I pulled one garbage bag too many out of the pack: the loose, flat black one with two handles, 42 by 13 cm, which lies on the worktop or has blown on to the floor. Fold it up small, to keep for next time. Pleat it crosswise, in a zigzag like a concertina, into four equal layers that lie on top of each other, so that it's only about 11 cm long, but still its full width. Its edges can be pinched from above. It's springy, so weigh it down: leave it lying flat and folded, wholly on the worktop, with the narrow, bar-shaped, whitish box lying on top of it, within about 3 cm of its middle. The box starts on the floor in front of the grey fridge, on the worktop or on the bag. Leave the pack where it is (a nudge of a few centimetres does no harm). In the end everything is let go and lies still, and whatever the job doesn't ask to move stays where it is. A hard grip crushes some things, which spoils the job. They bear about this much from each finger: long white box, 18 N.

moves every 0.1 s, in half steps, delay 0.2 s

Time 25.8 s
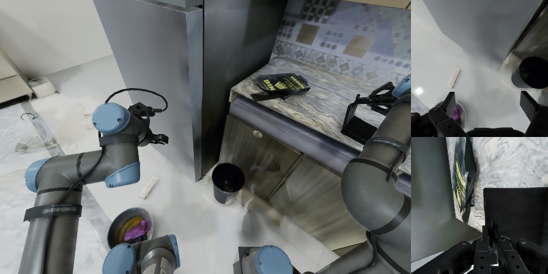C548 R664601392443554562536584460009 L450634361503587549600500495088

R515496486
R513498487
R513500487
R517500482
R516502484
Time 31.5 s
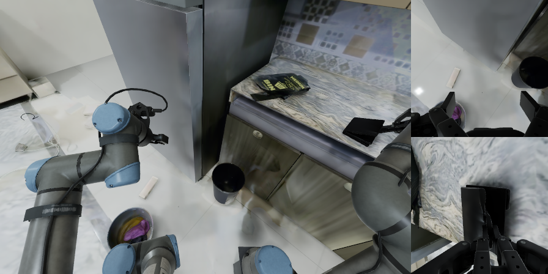C548 R686619368457577547551564443009 L450634361503587549600500495088

R498506499
R500506500498500496492
R500506500
R500506500498498496492
R498508499
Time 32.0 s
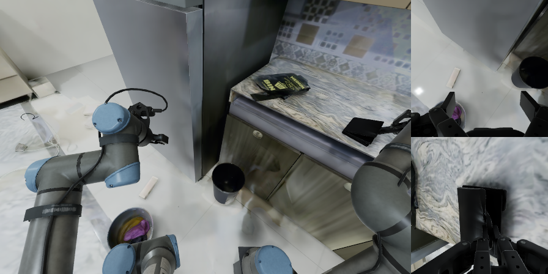C548 R687620368458578546552563442009 L450634361503587549600500495088

R498508499497498498492
R500510500
R500508500497500498492
R500508500
R498508499
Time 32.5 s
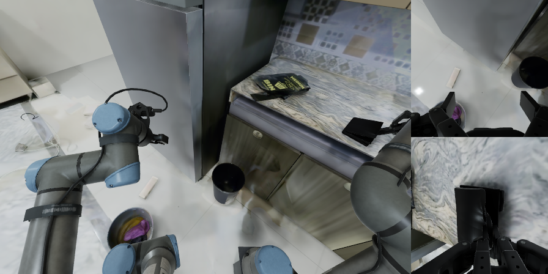C548 R687621368459579545554561442009 L450634361503587549600500495088

R498508499497500498492
R500508500
R500508500
R499506502
R497506501
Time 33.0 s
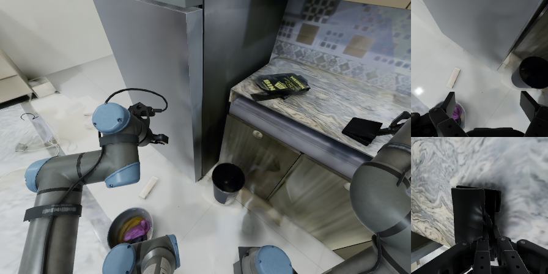C548 R687623368460581544554559440008 L450634361503587549600500495088

hold
hold
hold
hold
R500502500498500499518
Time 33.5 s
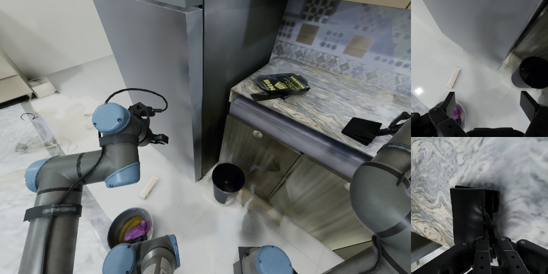C548 R687623368460581544554559440008 L450634361503587549600500495088

R500502500498500499518
R500500500498500499518
R499498502500498500509
hold
hold
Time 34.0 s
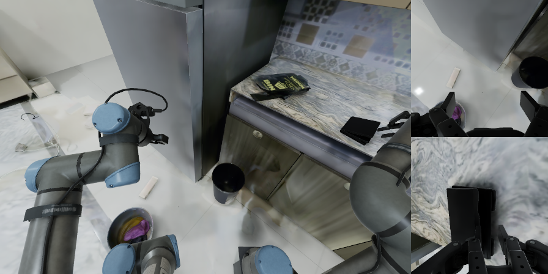C548 R687623367461581543554559440026 L450634361503587549600500495088

hold
hold
hold
hold
hold
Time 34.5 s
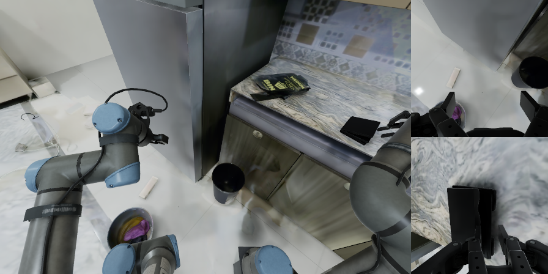C548 R687623368460581543555559440026 L450634361503587549600500495088

R500490496
R502478492
R504470489
R505470487
R505470487
R504476489
R504476489500502500540
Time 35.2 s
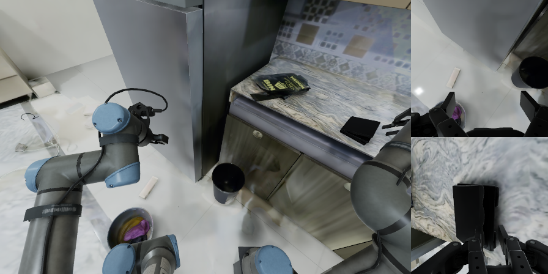C548 R687618366460581543555559440026 L450634361503587549600500495088

R504476489500502500540
R505470487500500500540
R505470487500500500540
R505470487500500500536
R503478490500502500523
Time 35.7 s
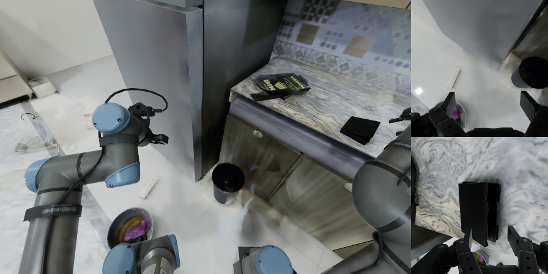C548 R687612364460581543555559440058 L450634361503587549600500495088

R503490495500500500511
hold
hold
hold
hold
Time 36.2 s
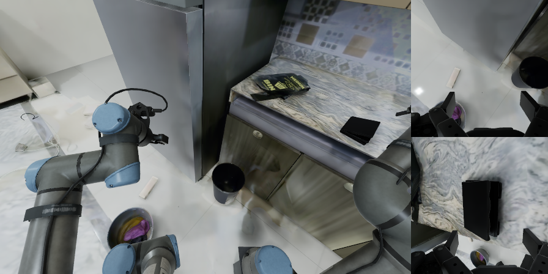C548 R688608363460581543555559440088 L450634361503587549600500495088

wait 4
L497502505
L491508520499500502500
L481520544496502502500
L469534568492504505500
L457546588492504505500
L444562606490504506500
L433582621489506507500
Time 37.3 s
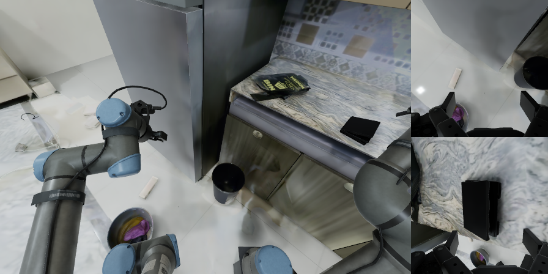C548 R688608362460581543555559440088 L446638369502588547600501493088

L424602629486508508500
L414622633486508508500
L407644633484508507500
L402666630484508507500
L398688621483510506500
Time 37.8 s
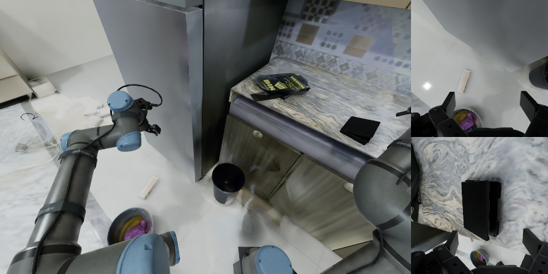C548 R688608362460581543555559440088 L430660397499592538599506488088

L395708607483510506500
L396726589481512505500
L400738571481512505500
L405746551479512504500
L413752530482512503500
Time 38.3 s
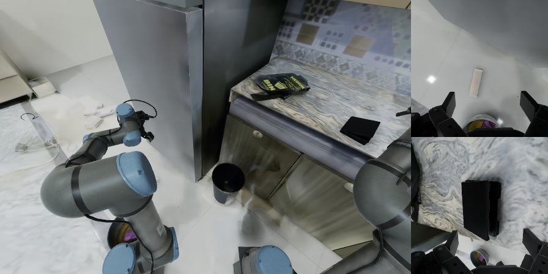C548 R688608362460581543555559440088 L408704421498597525597508479088

L420752509483512501500
L432748490484512500500
L443736475484510500500
L455722462485510498500
L466700455487510499500
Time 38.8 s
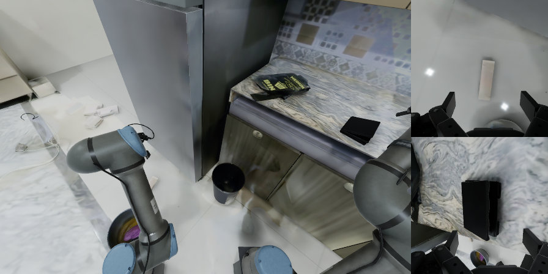C548 R688608362460581543555559440088 L390760425498599512595506469088

L474678450488508497500
L483650450489508498500
L488622453492506498500
L494588464494504499500
L495554476
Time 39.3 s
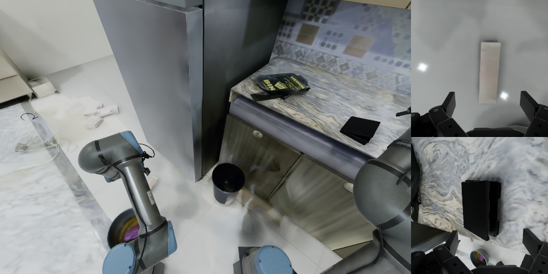C548 R688608362460581543555559440088 L384801415500600502593501462088

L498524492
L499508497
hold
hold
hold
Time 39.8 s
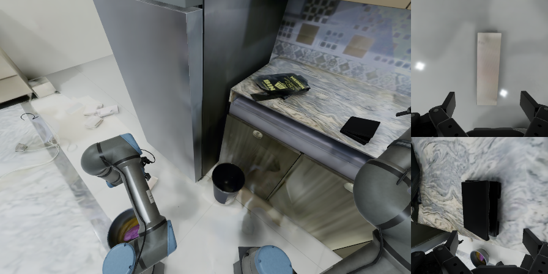C548 R688608362460581543555559440088 L383810412500600500592500461088

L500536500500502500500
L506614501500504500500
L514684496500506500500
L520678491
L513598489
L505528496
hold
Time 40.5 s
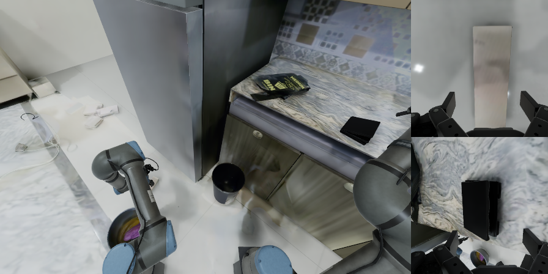C548 R688608362460581543555559440088 L385837411500600500591500459088

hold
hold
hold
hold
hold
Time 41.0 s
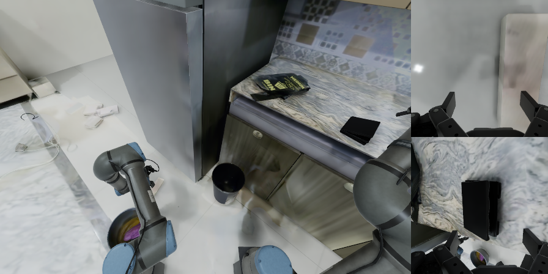C548 R688608362460581543555559440088 L386839410500600500591500459088

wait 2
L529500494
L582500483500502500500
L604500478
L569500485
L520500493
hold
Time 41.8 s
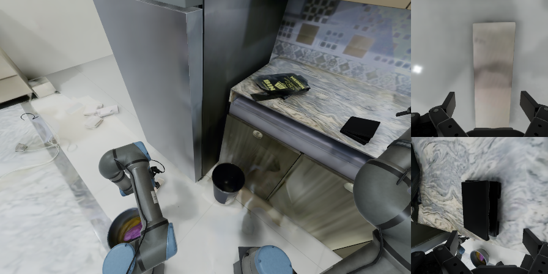C548 R688608362460581543555559440088 L398839408501600500591500458088

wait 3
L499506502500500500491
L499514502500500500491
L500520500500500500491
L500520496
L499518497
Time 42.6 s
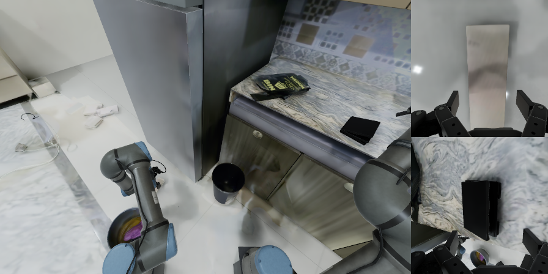C548 R688608362460581543555559440088 L399840408500600500591500458079

L499516497
L501514498
L502512497
L501512498
L502514497
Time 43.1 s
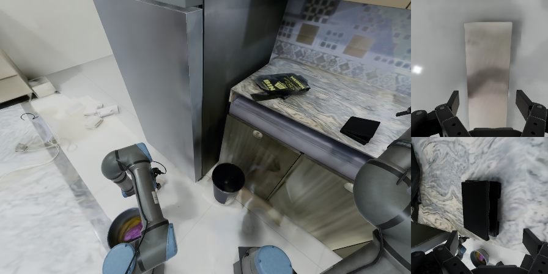C548 R688608362460581543555559440088 L399843407500600500591500458079

L501512498
L501512498
L501510498
L502510497
L502508497
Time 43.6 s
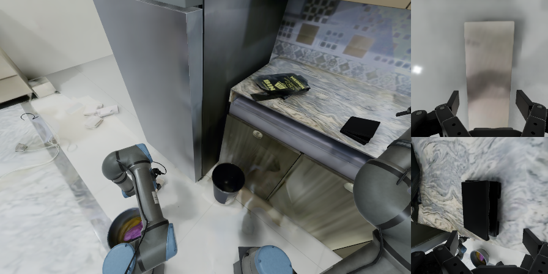C548 R688608362460581543555559440088 L399845408500600500591500458079

L501508498
L501510498
L501510498
L502510497
L502508497
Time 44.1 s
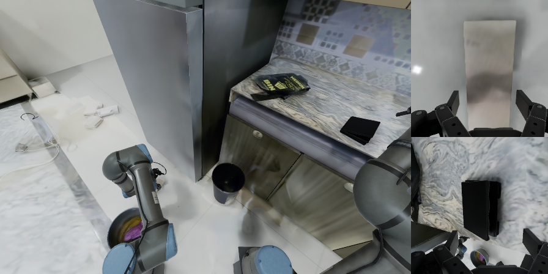C548 R688608362460581543555559440088 L399846408500600500591500458079

L500510496
L501510498
L501508498
L501506498
L502504497
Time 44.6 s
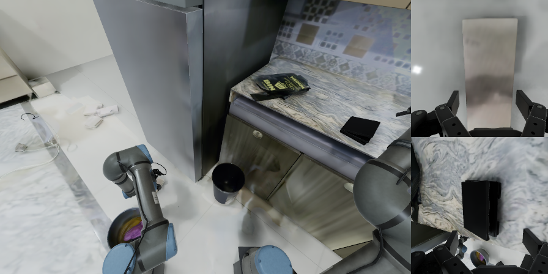C548 R688608362460581543555559440088 L399847407500600500591500458079

L502504497
hold
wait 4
L500498500500500500479
L500494500500500500479
L500494500500500500480
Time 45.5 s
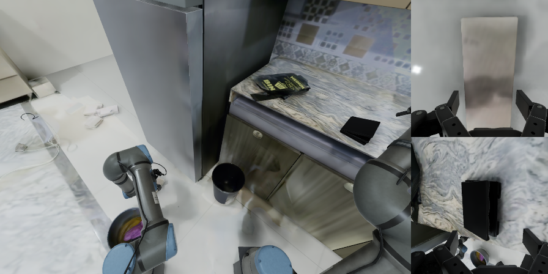C548 R688608362460581543555559440088 L399848407500600500591500458079

L499494502
hold
hold
hold
hold
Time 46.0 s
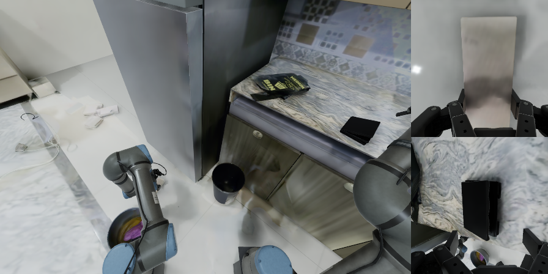C548 R688608362460581543555559440088 L399847407500600500591500458058

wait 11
L502490497
L506478494
L507468492
L508468495
L508468495
L509468493
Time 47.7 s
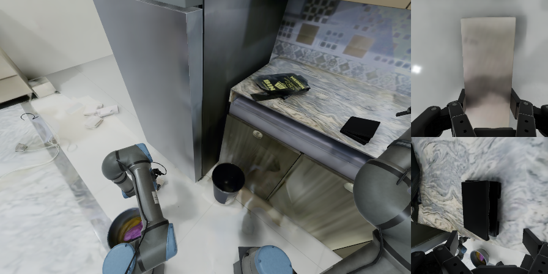C548 R688608362460581543555559440088 L400843406501600500591499458058

L507476497
L503488499
hold
hold
hold
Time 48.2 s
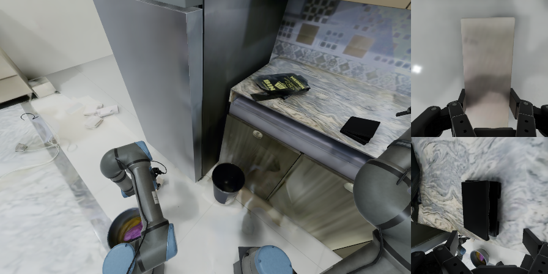C548 R688608362460581543555559440088 L401838405500600500591500458058

hold
hold
hold
hold
hold
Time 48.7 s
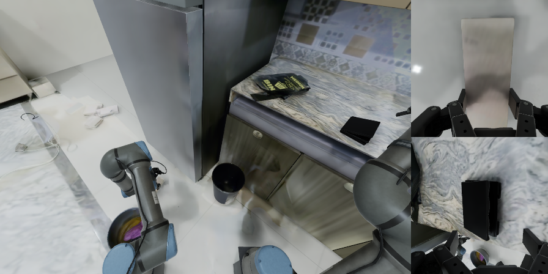C548 R688608362460581543555559440088 L401838405500600500591500458058

hold
hold
hold
hold
hold
